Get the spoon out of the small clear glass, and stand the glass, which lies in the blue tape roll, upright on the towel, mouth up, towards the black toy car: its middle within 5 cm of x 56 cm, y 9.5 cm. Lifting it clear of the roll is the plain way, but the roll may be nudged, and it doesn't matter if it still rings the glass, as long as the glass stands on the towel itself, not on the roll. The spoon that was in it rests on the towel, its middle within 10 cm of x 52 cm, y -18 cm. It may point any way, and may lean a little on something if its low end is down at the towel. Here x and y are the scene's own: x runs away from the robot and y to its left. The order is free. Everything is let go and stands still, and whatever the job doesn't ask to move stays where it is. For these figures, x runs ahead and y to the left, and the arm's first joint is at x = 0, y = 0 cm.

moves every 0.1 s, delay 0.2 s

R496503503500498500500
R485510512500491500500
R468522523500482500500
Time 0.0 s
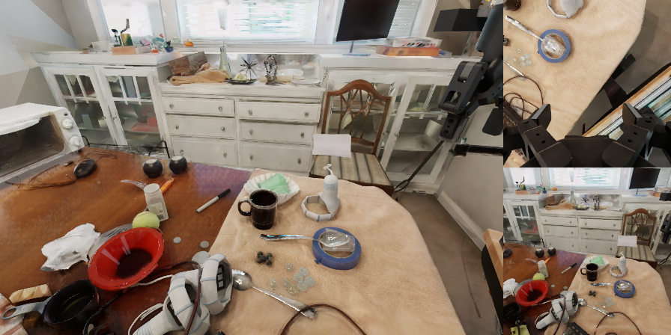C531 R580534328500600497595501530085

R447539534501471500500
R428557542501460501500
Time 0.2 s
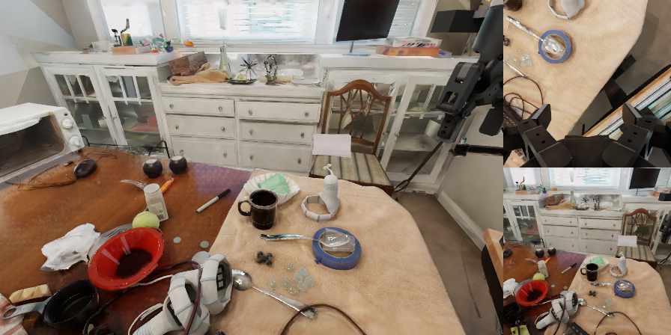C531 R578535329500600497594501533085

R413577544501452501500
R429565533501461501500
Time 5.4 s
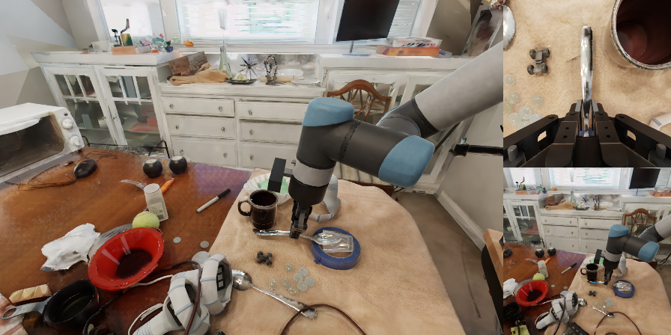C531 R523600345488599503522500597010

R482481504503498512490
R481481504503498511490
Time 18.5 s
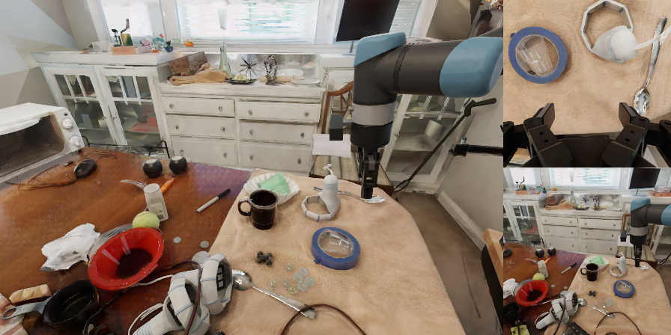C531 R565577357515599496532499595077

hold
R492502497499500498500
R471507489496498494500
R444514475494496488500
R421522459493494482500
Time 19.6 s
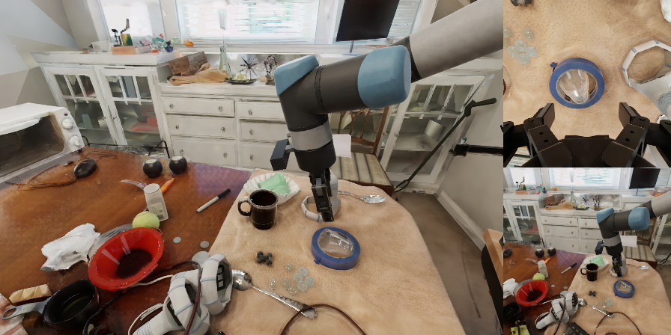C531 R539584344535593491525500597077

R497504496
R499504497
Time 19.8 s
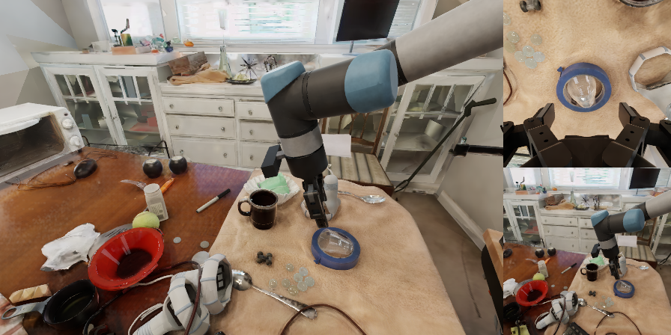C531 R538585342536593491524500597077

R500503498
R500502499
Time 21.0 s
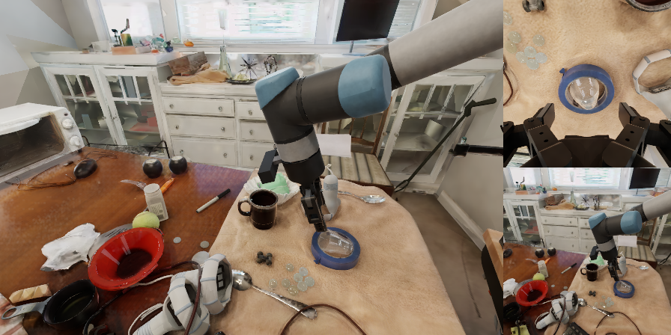C531 R537587342538592492522500598077

R503516496499492497500
R504518496499492497500
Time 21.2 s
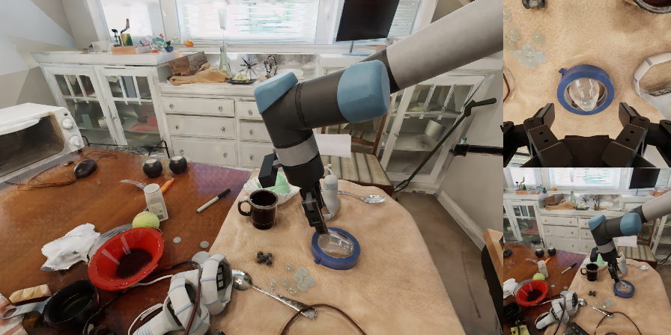C531 R538589341540591493517500599077

R505519496499492497500
R507521496500493497500
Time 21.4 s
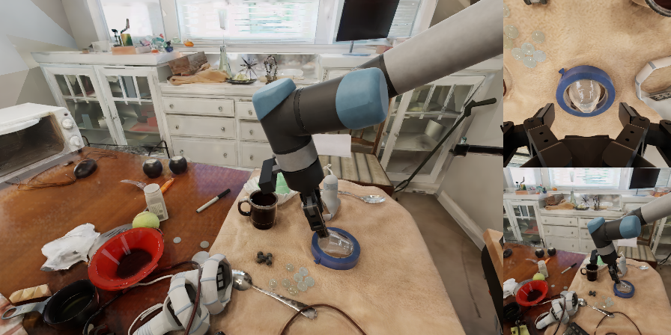C531 R538590341541591494514500599077

R508523496500494498500
R510524496500495498493
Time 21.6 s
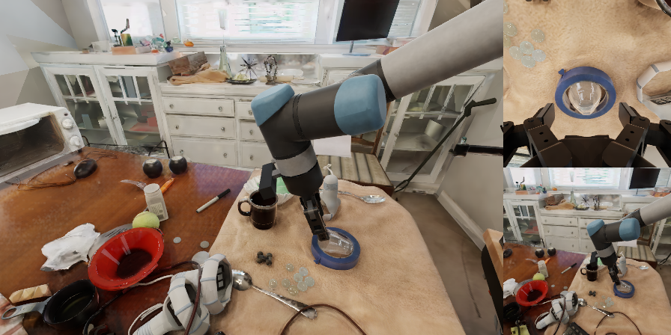C531 R539593341542591495511500599077

R511524497500497499493
R509519497500498499493
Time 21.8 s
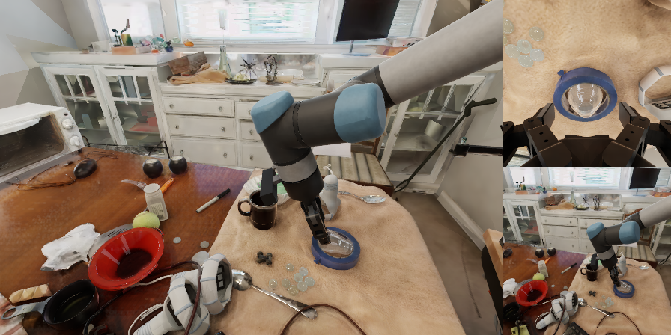C531 R539595340543590496509500600077

R508517498
R508515498
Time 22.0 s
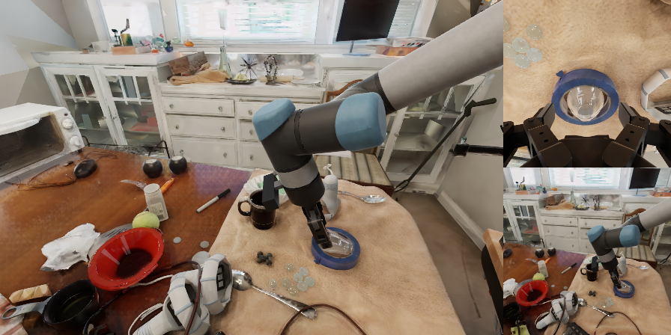C531 R541598340543590497508500600070

R507513499
R506511499
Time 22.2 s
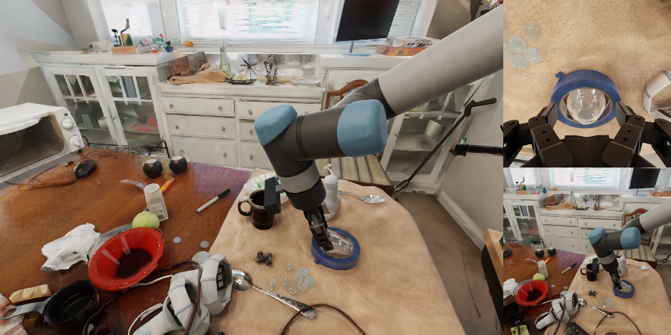C531 R541599340543590497508499600070

R505508499
R504506499
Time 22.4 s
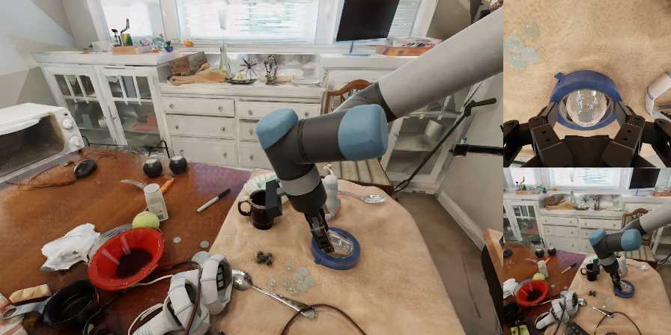C531 R542600340543590497508499600070

R503504499499500500460
R503503499499500500460
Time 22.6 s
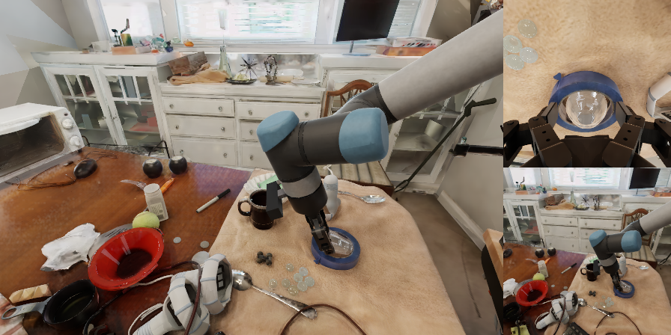C531 R542601340543590497508499600070

R503503500499500500460
R502502500
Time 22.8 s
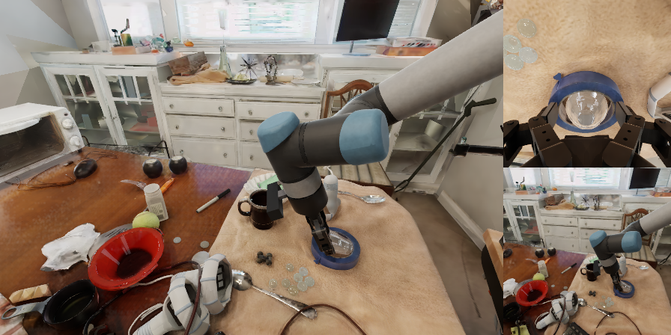C531 R542601340543590497508500600062

R502502500500500499460
R501501500500500499460
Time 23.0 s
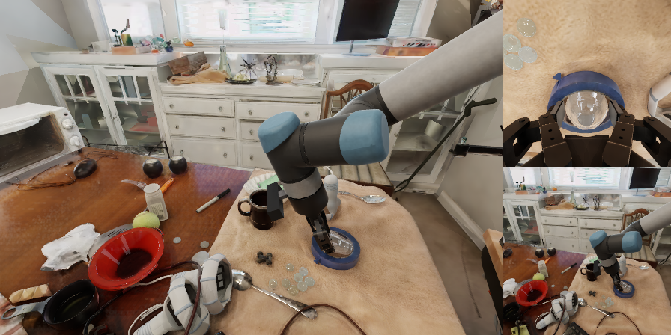C531 R542602340543590497507500600047

R501496499500500499460
R501492499500500500460
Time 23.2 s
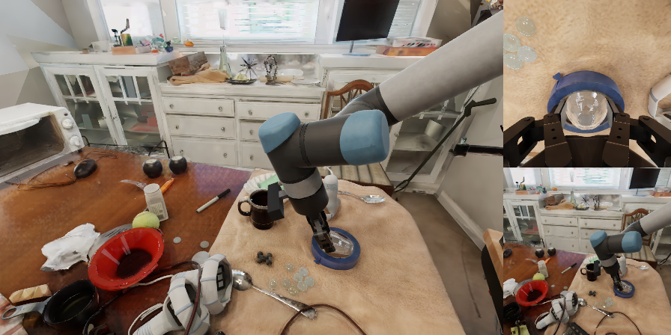C531 R543602340543590497507500600047

R500485499
R499480500
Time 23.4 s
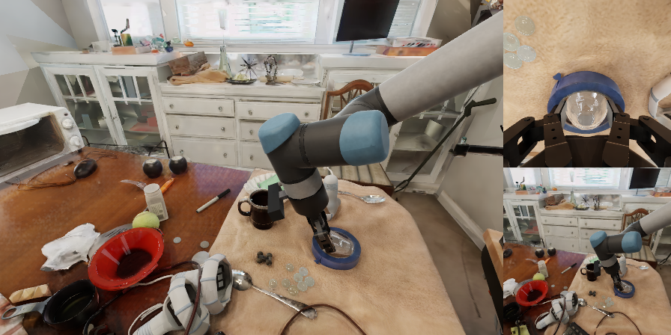C531 R543602340544590496507500600047

R498475501
R497473501
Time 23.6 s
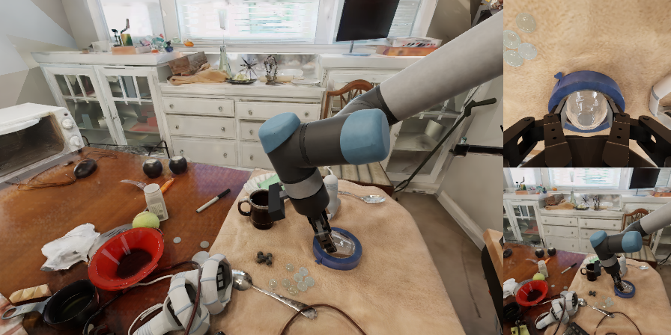C531 R543600339544590496508501600047

R497474502
R497479502
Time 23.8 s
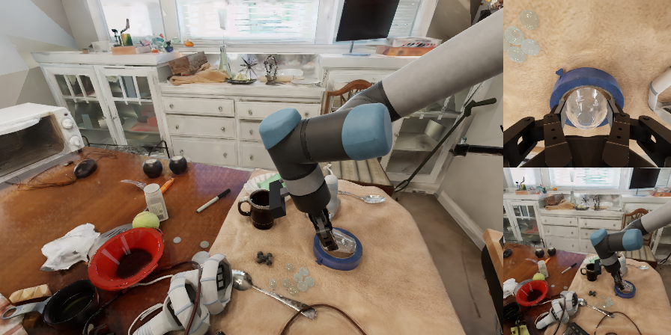C531 R544597339544590496507501600047

R497485502
R497489501
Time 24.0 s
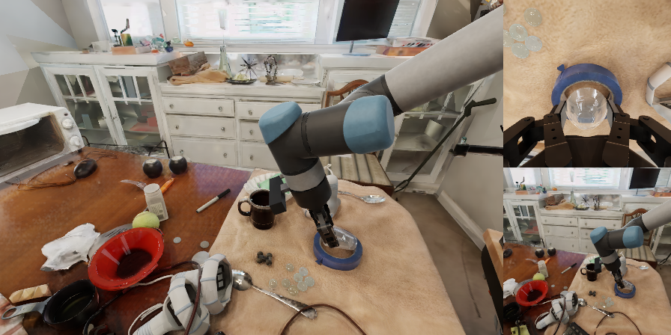C531 R543595339544590496508501600047

R497492501
R497493501
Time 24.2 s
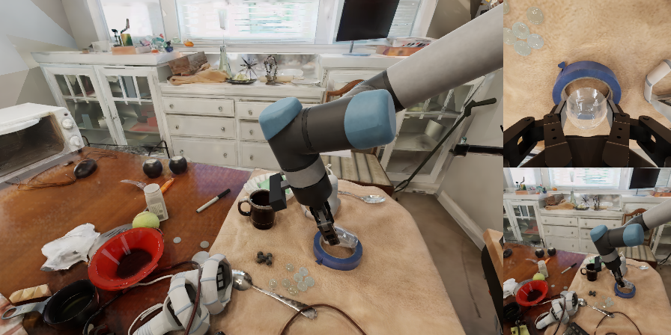C531 R544594339544590496508501600047

R497494501
R497495501
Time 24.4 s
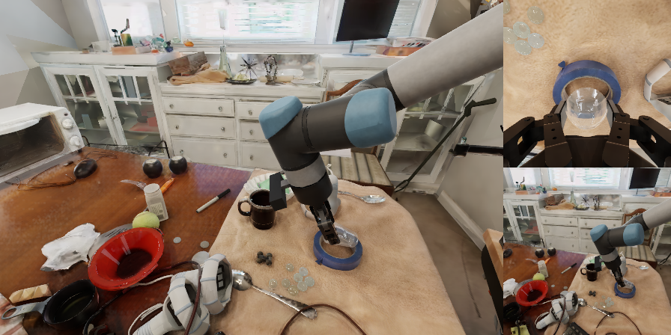C531 R543594339544590496508501600047

R498496501
R498498501
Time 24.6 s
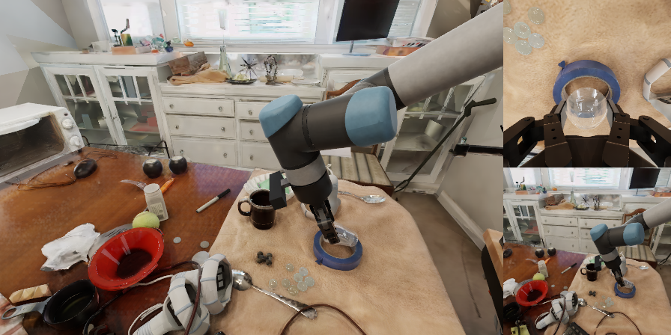C531 R543593340544590496508500600047

hold
hold
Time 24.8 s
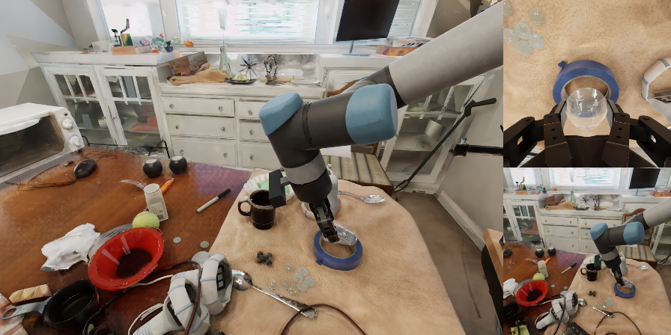C531 R543593340543590497508500600047

hold
hold
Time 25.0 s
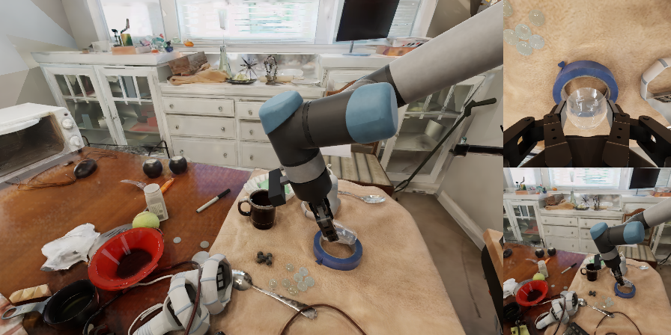C531 R543593340543590497508500600047

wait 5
R496499501500500507490
R490497502501500515490
R486495503501500522490
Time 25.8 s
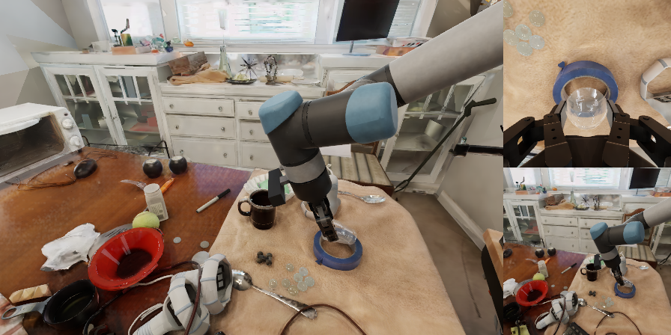C531 R542593340543590497507500600047

R482492505502500527490
R481491506502500530490
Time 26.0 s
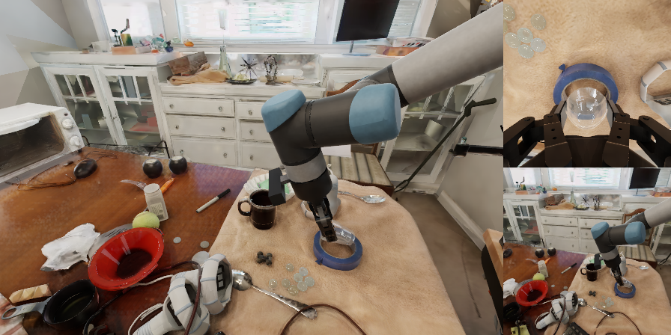C531 R541593340537593497508500600047

R480490506502500531490
R479490506503500532490
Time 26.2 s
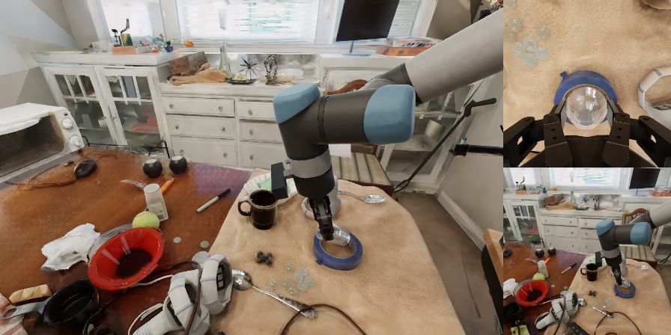C531 R539592340526597498508500600047

R479491506503500532490
R479491507503500532490
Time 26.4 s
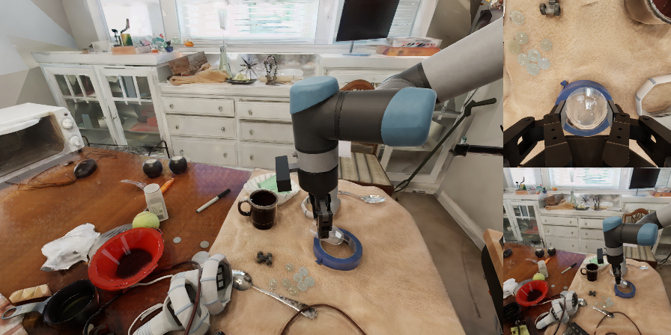C531 R535591341509600499508501600047

R479492507503500532490
R480492507503500533490
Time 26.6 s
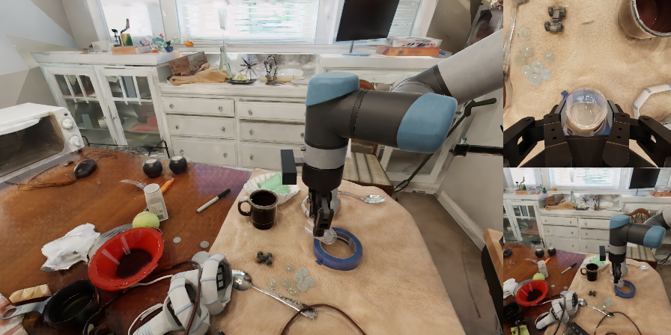C531 R533591342499600500508500600047

R480492506503500533490
R480493506503500533490
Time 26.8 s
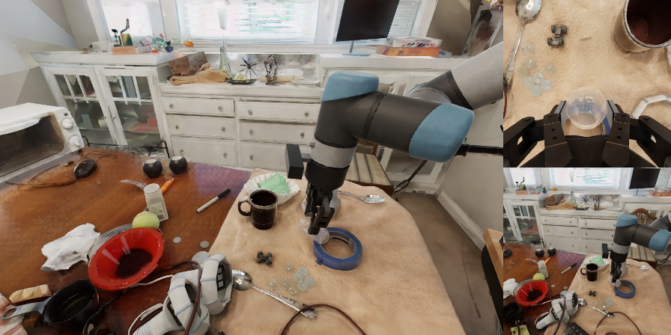C531 R531590343486599501508500600047

R480494506503500532490
R481497506502500531490
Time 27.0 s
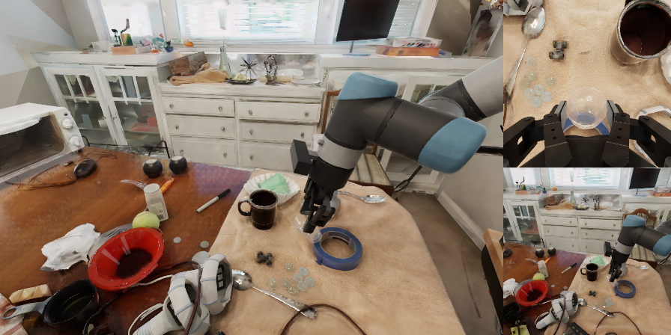C531 R528589343472596502508500600047

R483500505502500528490
R486503504502500524490
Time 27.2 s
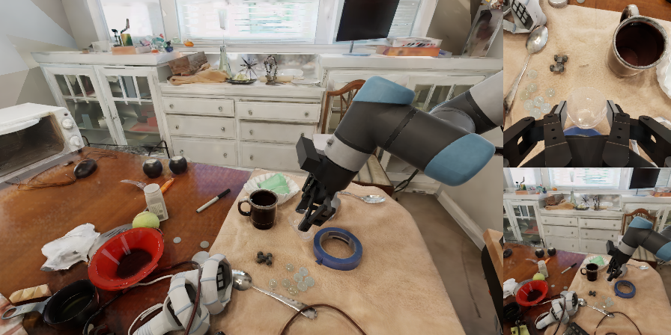C531 R525589344457590503508500600047

R488505504502500521490
R490506503502500518490
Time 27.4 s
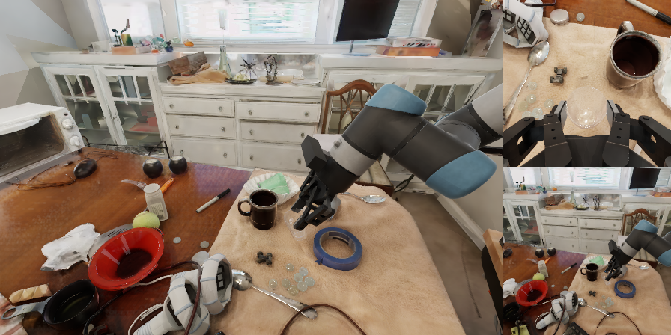C531 R523589345449586504508500600047

R491507503501500516490
R492507503501500515490
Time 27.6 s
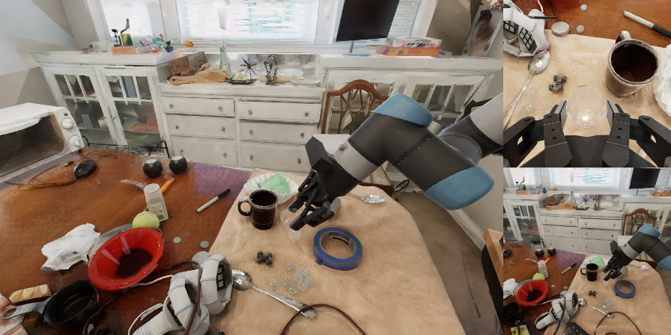C531 R521590345441580505508500600047

R494506502501500512490
R495507502500500510490
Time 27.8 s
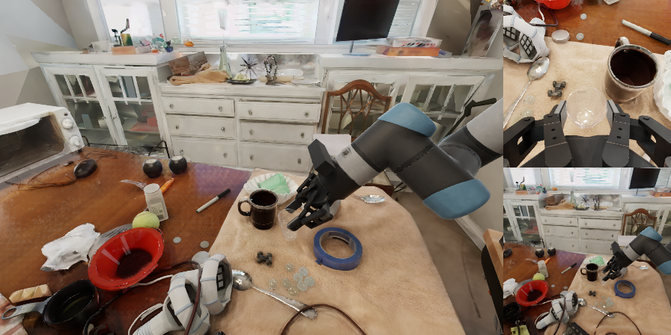C531 R520590346437577505508500600047

R497507501500500508490
R497507501500500506490
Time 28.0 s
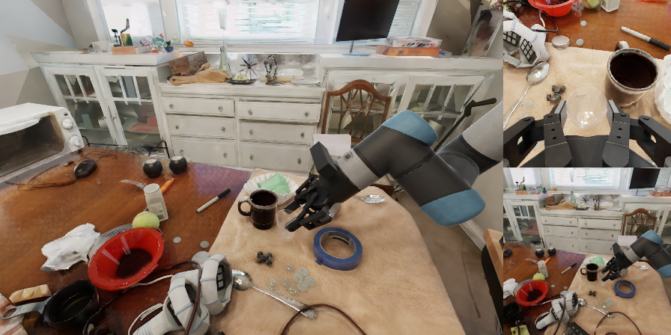C531 R519591346433574505508500600047

R498507501500500505490
R498507501500500505490
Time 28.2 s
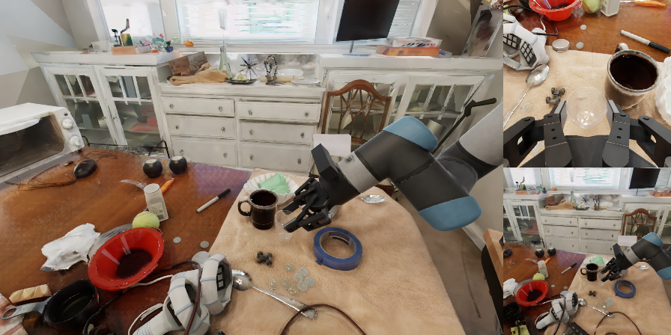C531 R519592346430572505508500600047

R499506501500500504490
R499506501500500504490
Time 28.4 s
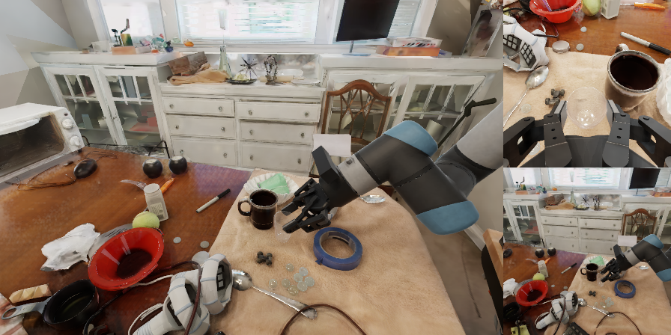C531 R518592346429570505507500600047

R500504501
R500504501
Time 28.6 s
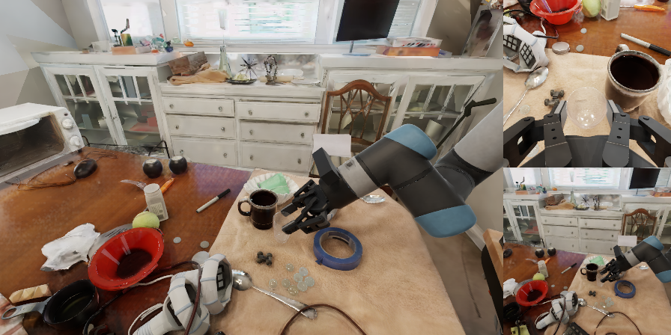C531 R518593346427569505507500600047

R501504501
R501505500
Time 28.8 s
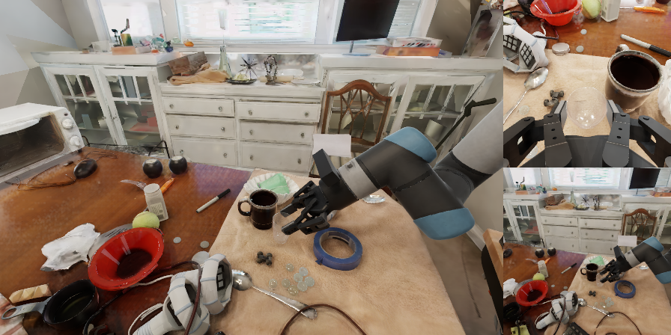C531 R518593346427568505507500600047

R501505500
R501505500
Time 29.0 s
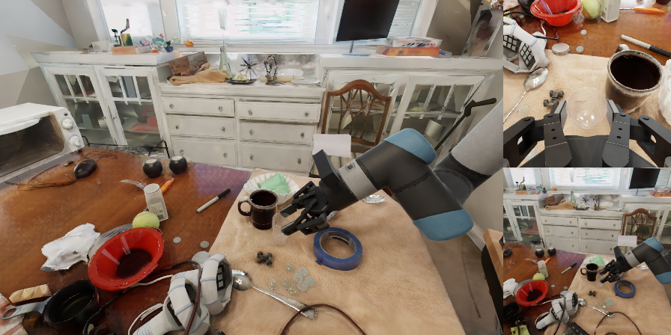C531 R518594346426568505507500600047

R501505500
R501505500
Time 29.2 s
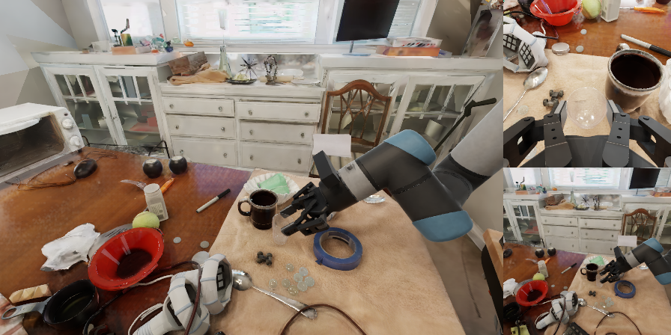C531 R518594346426568505507500600047

R501504500
R501504500
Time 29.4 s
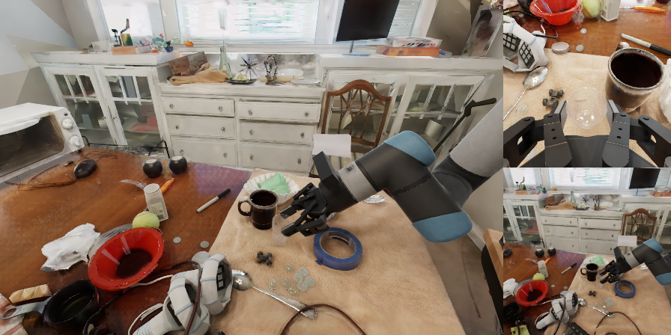C531 R518595346426568505507500600047

R501504500
R501504500
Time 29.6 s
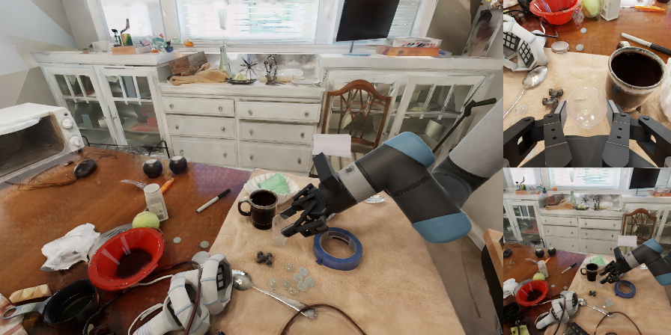C531 R518595346426568505507500600047

R501503500
R501502500
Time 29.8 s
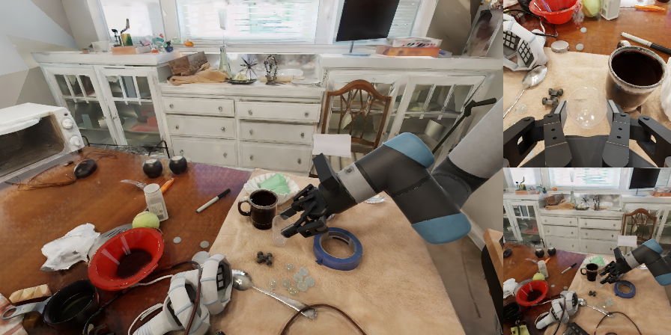C531 R518596346426568505507500600047

hold
hold
